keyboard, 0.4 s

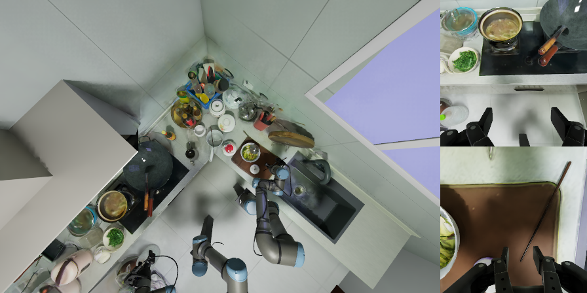R 425 1370 -42, 3 99 12, 83 5 -56, 42. L -470 1039 -590, -37 88 31, 67 2 74, 87. Camera 1453, 0 100 10, 100 0 0

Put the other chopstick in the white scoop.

R> d34 s1 k2 e19
